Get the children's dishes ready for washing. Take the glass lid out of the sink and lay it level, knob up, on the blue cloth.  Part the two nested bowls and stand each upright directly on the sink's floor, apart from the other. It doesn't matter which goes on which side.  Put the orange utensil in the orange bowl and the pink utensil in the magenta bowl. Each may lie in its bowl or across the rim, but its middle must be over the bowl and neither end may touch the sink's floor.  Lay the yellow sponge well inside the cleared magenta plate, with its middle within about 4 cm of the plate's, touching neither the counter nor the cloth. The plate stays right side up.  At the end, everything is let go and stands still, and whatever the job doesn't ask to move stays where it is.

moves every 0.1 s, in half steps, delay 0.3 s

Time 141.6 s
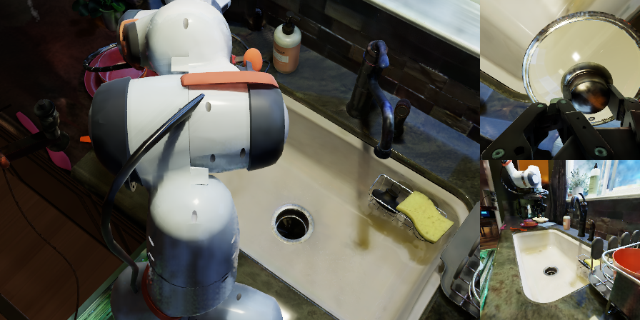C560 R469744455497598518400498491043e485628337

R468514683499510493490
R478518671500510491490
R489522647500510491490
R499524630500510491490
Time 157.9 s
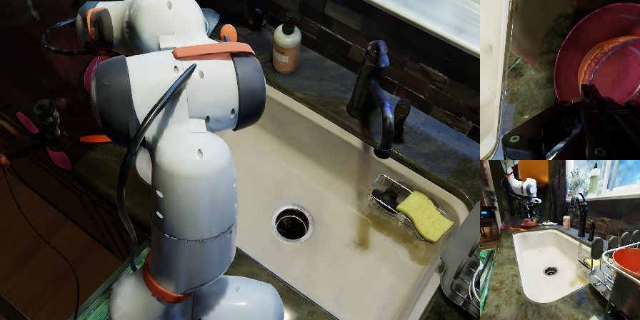C560 R439754457484598508410482541003e480635349

R577448401497502507497
R606482366497500505497
R619500348
R621510344499498502497
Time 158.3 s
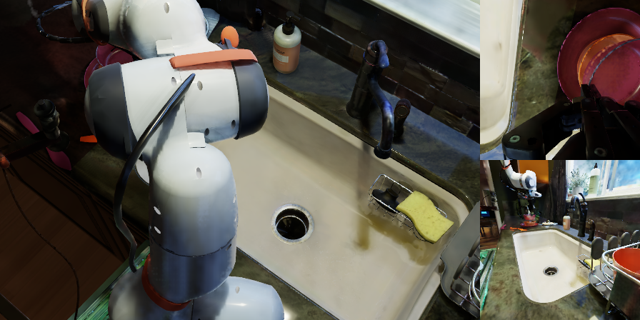C560 R444742452484598508411482542003e481630340

R618514350
R618524356505500503497
R618534365505500503497
R616552373507500503497
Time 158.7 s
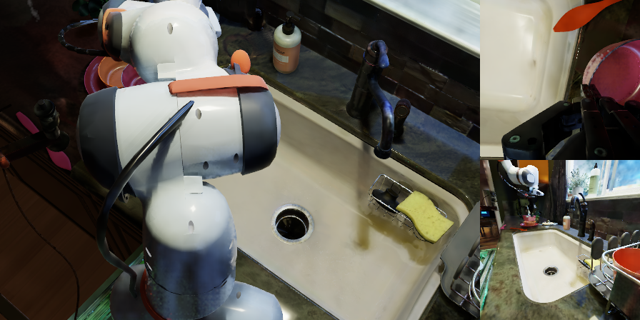C560 R463744430484599503411484542003e482622325

R614566383507500503497
R610584397505500503497
R607596407506500501497
R603608420
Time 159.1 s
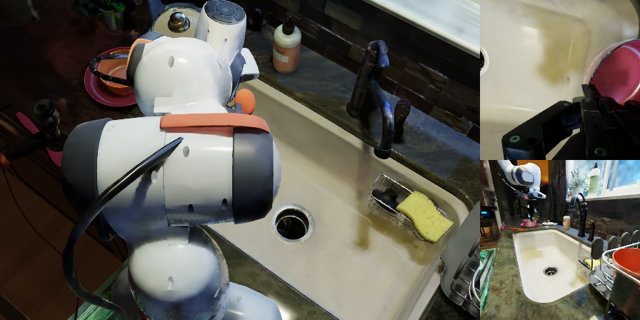C560 R481753409483598502411483542003e482619314

R599620429
R601628434504500502497
R606636439
R616634439
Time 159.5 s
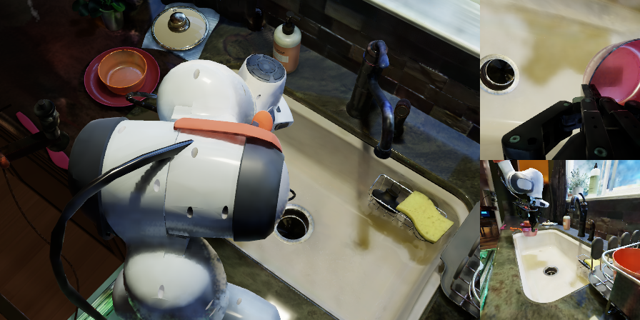C560 R497768393482598503411483542003e486620315

R624632438
R634622434500500500497
R643612434
R649592439
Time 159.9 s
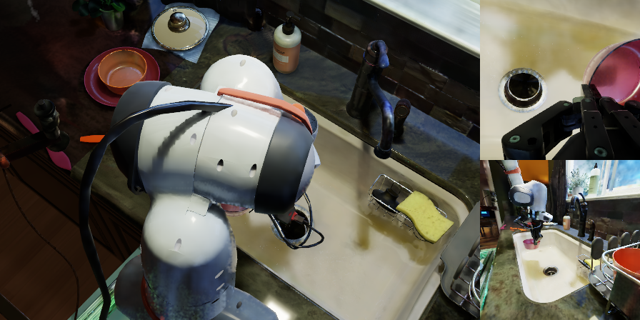C560 R511785380481598503411482542003e495624326

R653578441500500500497
R643566449
R631560455
R608562466
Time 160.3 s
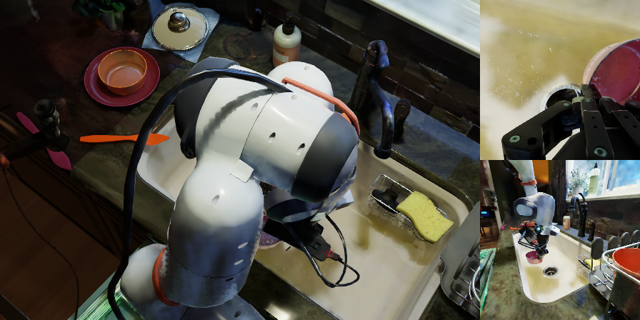C560 R530798366480598501412481543003e509631334

R591566474
R568574486
R553582496
R540576505
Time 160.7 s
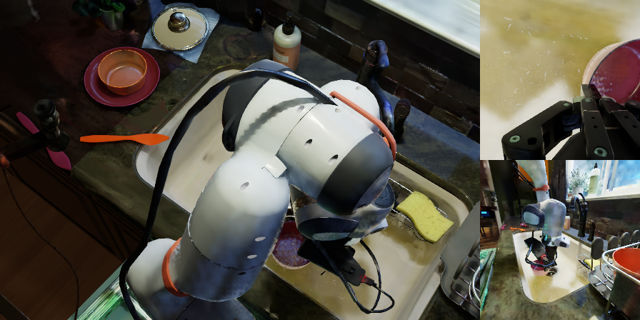C560 R545805357480598502412481544003e520637335

R527570513
R523552517
R520534518
R521522516
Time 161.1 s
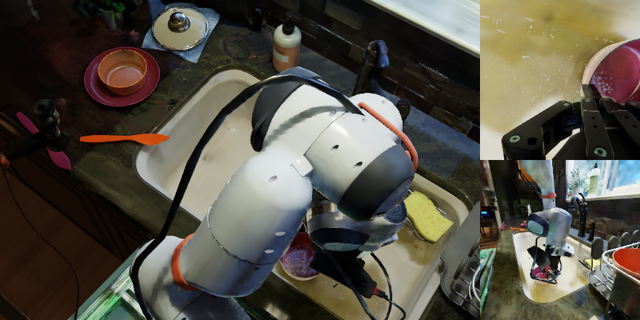C560 R550813354479598501412481543003e527643337

R521516516
R522514515
R520514514
R516514512
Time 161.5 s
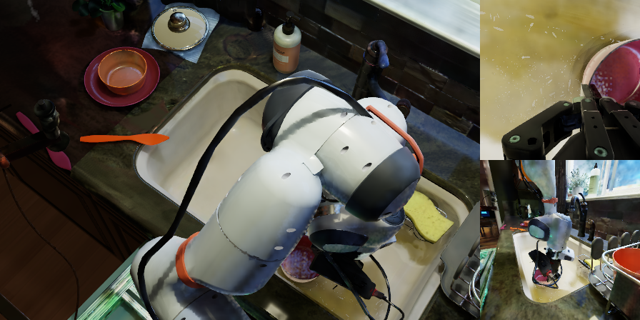C560 R550816355479598500412481543003e530646338

R510512507
R505508504
hold
hold
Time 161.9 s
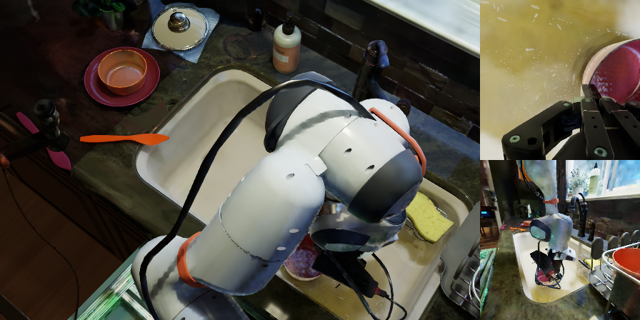C560 R552817357481598502411482542003e531647339

R498496499
R498496499
R498496499
R498496499
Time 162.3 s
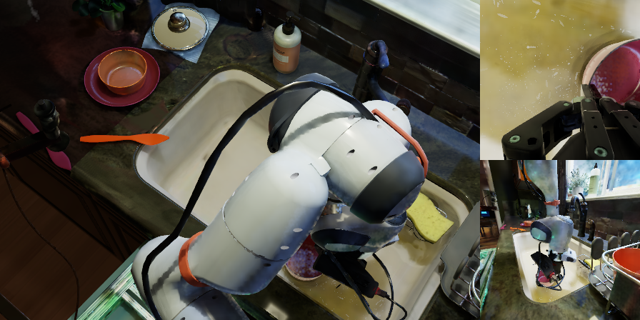C560 R552818357481598502411482543003e532648339

R498496499
R498496499
R498496499
R498496499
R498496499
R498496499
R498496499
R498496499
R498496499
R498496499
R498496499
R498496499
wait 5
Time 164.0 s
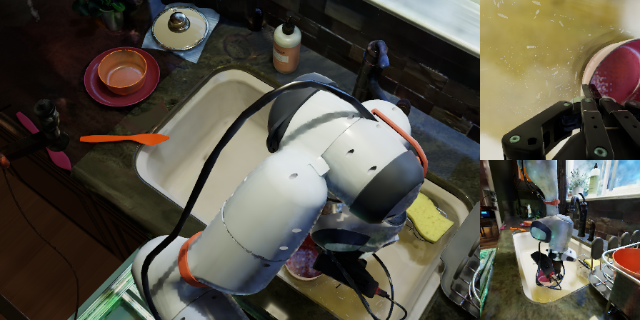C560 R552817357481598502411482543003e532648339

R500502500500500500527
R500502500500500500527
R500502500500500500525
R501502498500500500516
R501502498500500500506
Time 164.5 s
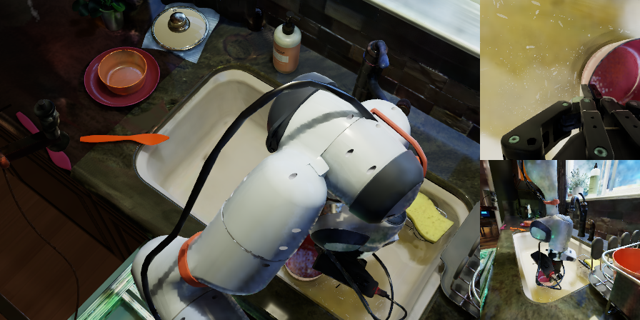C560 R552817357481598502411482542014e532648339

R500502500
R500502500
hold
hold
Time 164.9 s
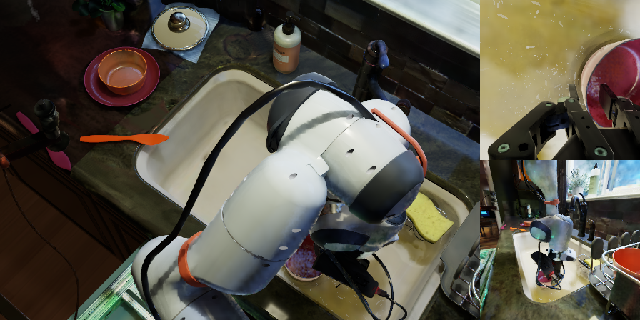C560 R552817357481598502411482542030e531647338

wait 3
R504480500
R507460499
R498422508
R484386515
R436388543
R390400566
R354424578500500500500
R339442582
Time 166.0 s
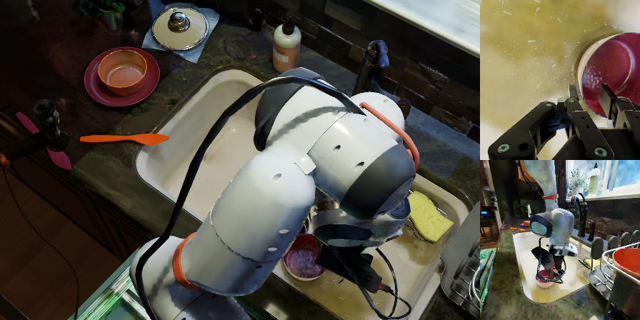C560 R552808360482598503411482542030e524641337

R345438582
R362426584
R382402584503504497500
R392380584
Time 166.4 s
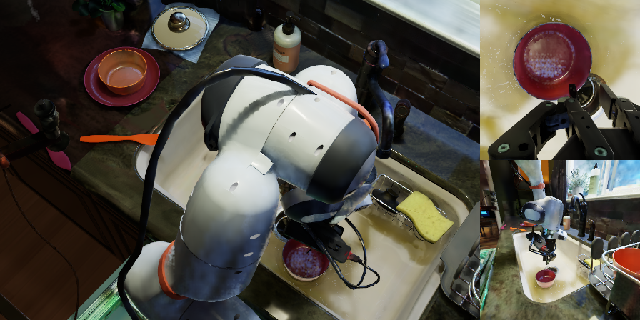C560 R529798373480598502411481541030e509632336

R404360579
R413346572
R413348572
R411356578
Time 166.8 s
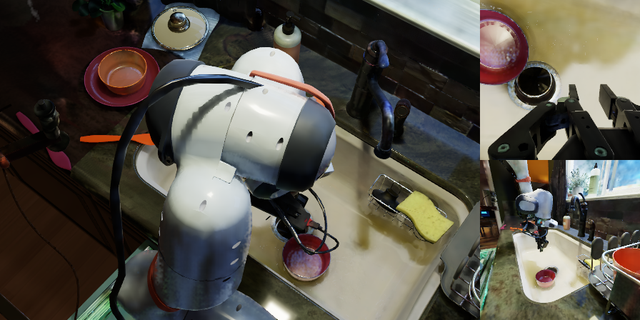C560 R512786388482598504411481541030e496626330

R402374591499502497500
R396390601
R389412610
R387430615496502498500
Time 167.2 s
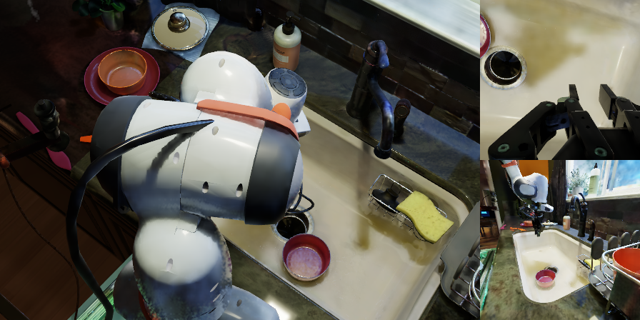C560 R498765400481598506411480541030e486620317

R386446621
R386460628
R385472634494502499500
R385478638494502499500
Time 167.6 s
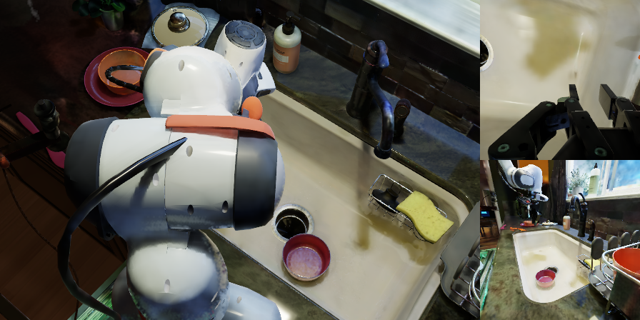C560 R480751416482598509410480540030e482620315

R391484635494504499500
R398486629494504499500
R413490616494504499500
R424492606494504499500
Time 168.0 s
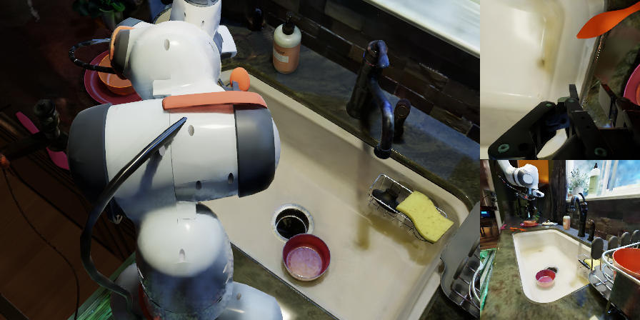C560 R461745433482598510410480539030e482622324

R441496589495504497500
R452498579493502497500
R467502562493502497500
R479504550494504495500
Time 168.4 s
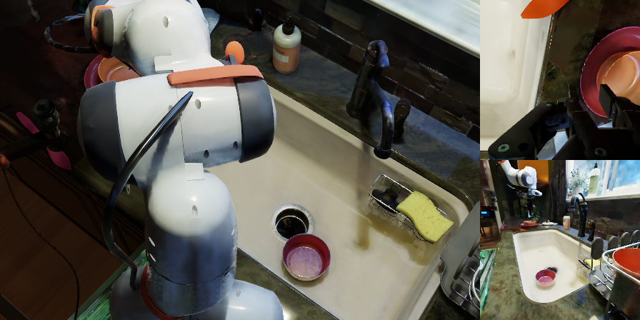C560 R447742447481598510411479540030e481626335

R492508536495504496500
R502508525495504496500
R509510518494502495500
R511508514494502495500
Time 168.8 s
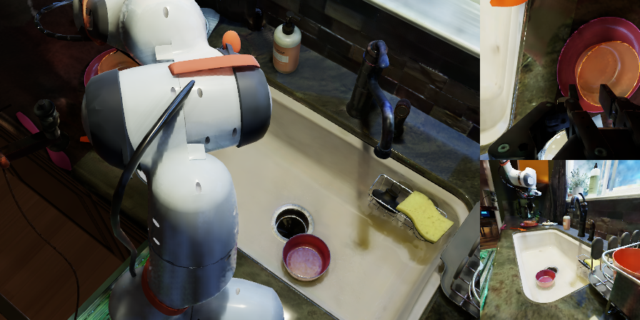C560 R441741453481598510411478540030e481629340

R512508512494502495500
R512510512496504494500
R510510511495504496500
R507508508
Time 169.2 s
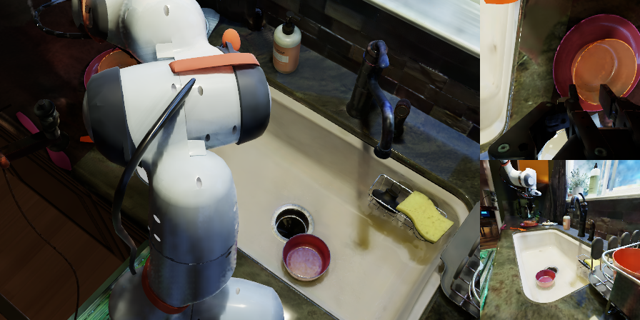C560 R441741454481598509411479540030e481630342

R506504505
R505500503
R504498500
R502498496
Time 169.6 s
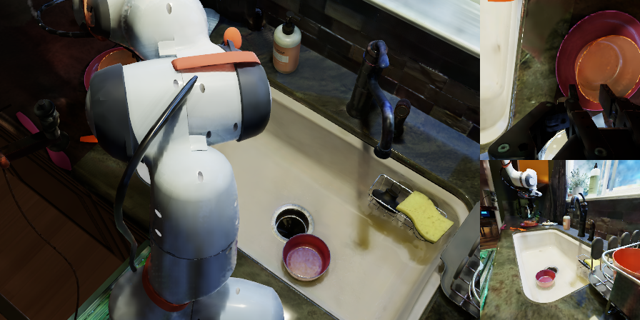C560 R441742455483598507411481541030e481631343

R500498496
R500498496
R500498496
R500498496
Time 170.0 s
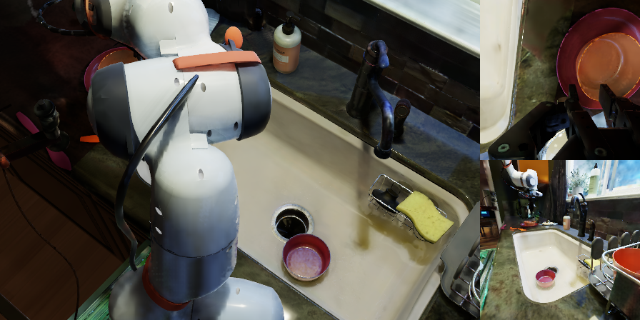C560 R442742456483598507411481542030e481631344

R500498496
R500498496
R500498496
R502498496
R502498496
R502498496
R502498496
R502500496
R502500496
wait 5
R497516503
R494532504
R488558508
R482582516
R479592521
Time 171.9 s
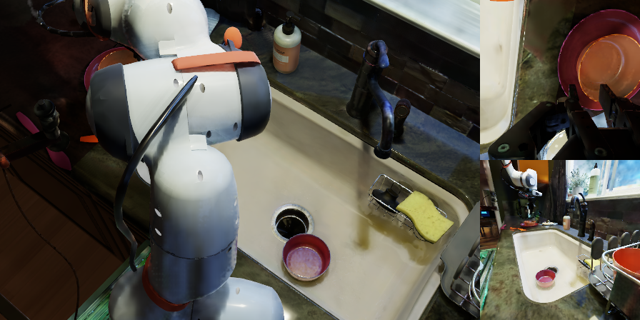C560 R442743454483598506411482542030e481632344

R479594526
R481586526
R484574526
R486558526
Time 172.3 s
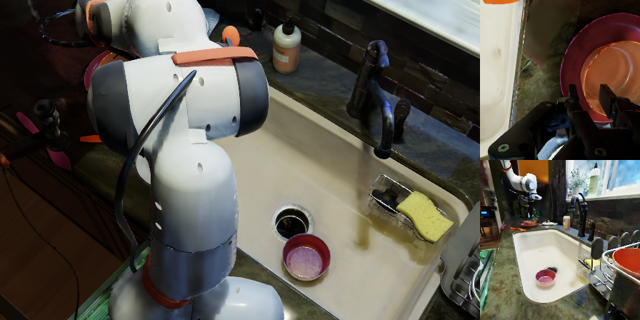C560 R440753454483598506411482542030e480634347

R488546525
R490530526
R491520524
R493512525
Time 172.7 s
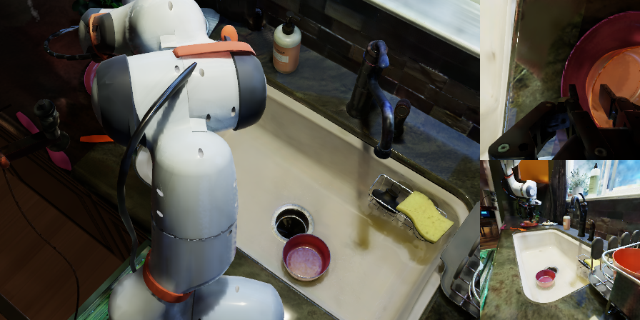C560 R439761454483598506411483542030e480637352

R493510525
R493510525
R493510525
R493510521
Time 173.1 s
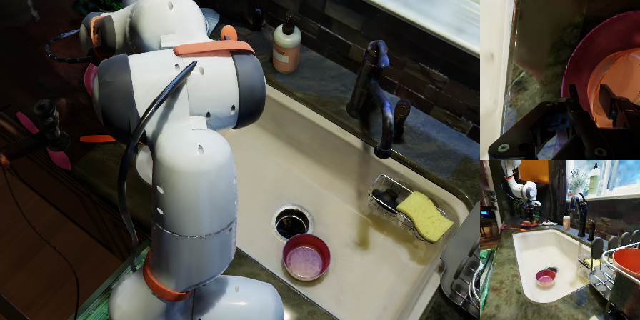C560 R439763454483598506411483542030e480638353

R494510517
R496506509
R497502505
hold
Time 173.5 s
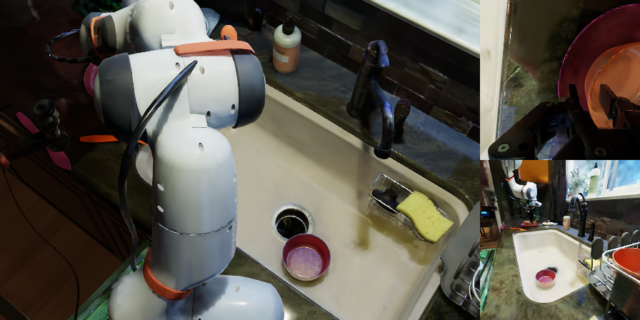C560 R438764457483598507411482542030e480639354

R499496497
R500496496
R500496496
R502496496
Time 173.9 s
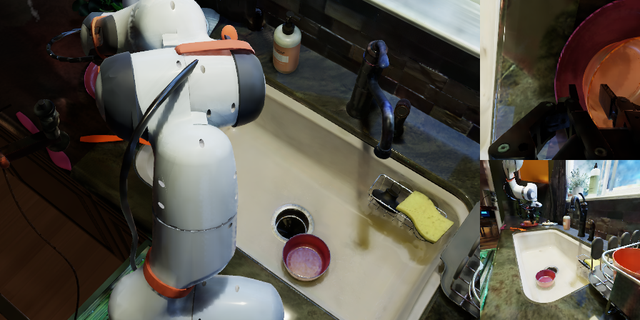C560 R438764458483598507411481542030e480640355

R502496496
R502496496
R502496496
R503496495
R503496495
R503498495
R503498495
R503498495
R503498495
R501500494
R501500494
R501502494
R502500496
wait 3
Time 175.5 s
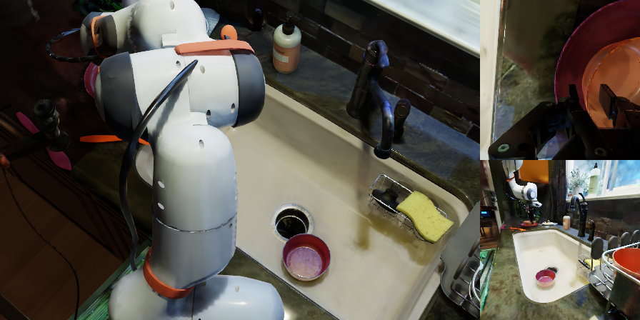C560 R438764457483598507411481542030e480640355

R501500498500500500470
R501500498500500500470
R500500500500500500473
R500500500500500500483
R500500500500500500493
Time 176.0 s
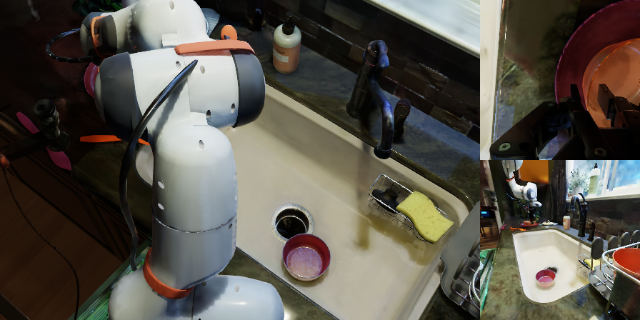C560 R438764457483598507411481542017e480640355

hold
hold
hold
hold
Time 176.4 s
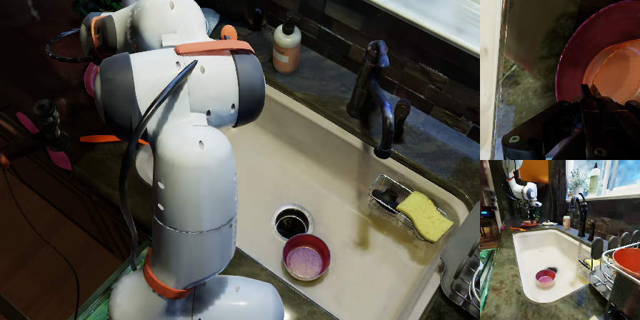C560 R438763457483598507411481542003e480639354

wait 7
R500482500
R500462500
R513426491
R526394481502500501497
R564406453
R597432419505500504497
R622468394504498506497
R636490382504496506497
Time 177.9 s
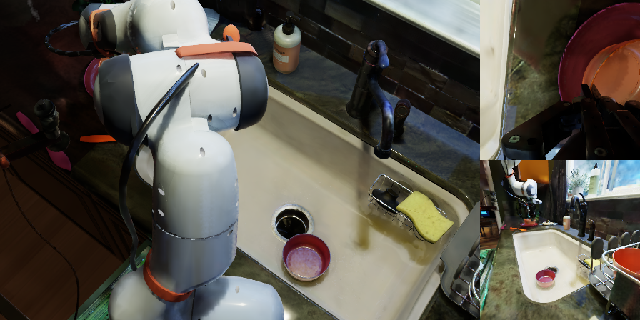C560 R442754456484598507411483542003e481635349

R637500385506496505497
R634504388509498504497
R627514393512498503497
R626524400514498504497
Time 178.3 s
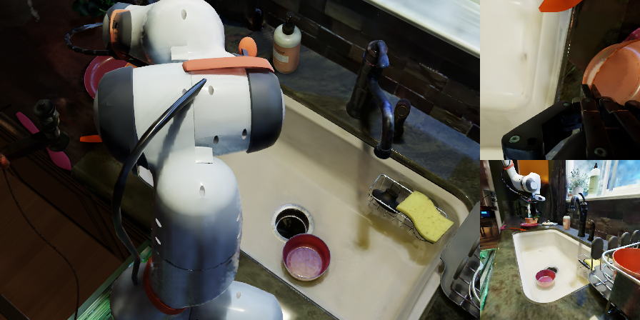C560 R462753440482598504411482543003e485627336

R620546408514498504497
R616566417513498501497
R601594434513498501497
R587616450511498501497
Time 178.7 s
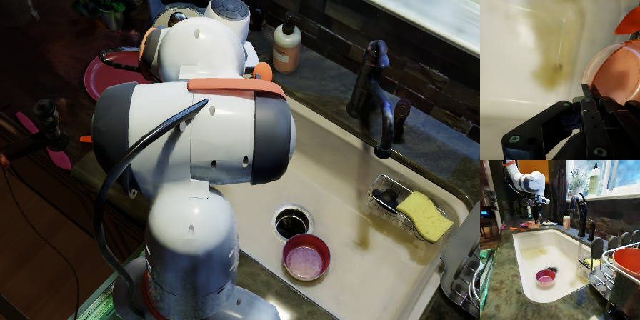C560 R481759422480598505412480542003e487623327

R566636471511498501497
R555654486510498502497
R547656500508498502497
R540654508508500502497
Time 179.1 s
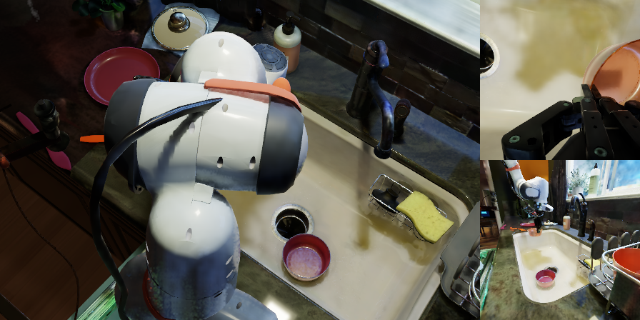C560 R495774409479598507412478542003e492625330

R534638518508500502497
R528624526508500502497
R525608531509500500497
R523598535509500500497
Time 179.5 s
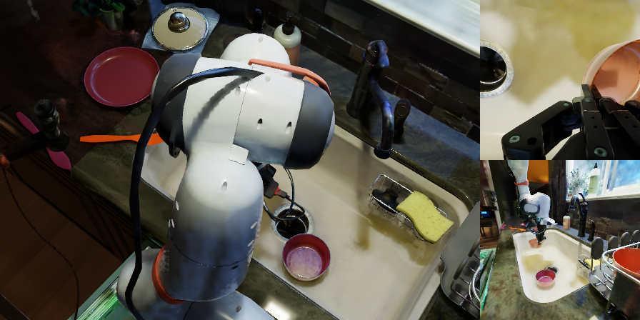C560 R500796403478597507412478541003e502634343

R519588535509502500497
R517582534507502499497
R515568534508502497497
R516556532508500497497
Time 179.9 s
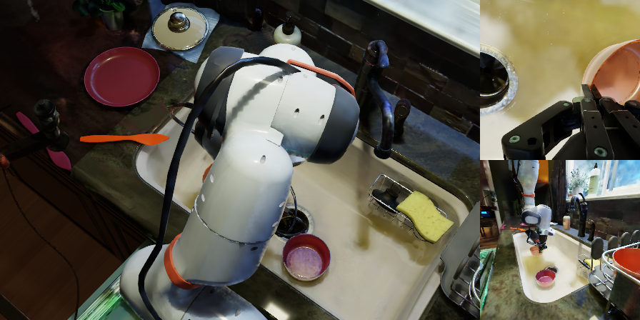C560 R502810402477597507412476541003e512645353

R516538532508500497497
R517522530506500496497
R518512528506500496497
R519508526507500494497
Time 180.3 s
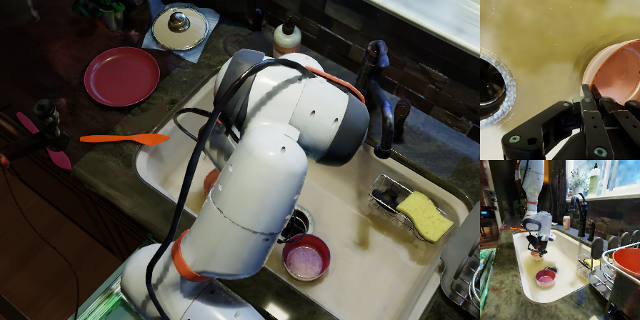C560 R501818403476597508412475541003e516653357

R518506524507500494497
R519508522506500496497
R514508517
R509508513
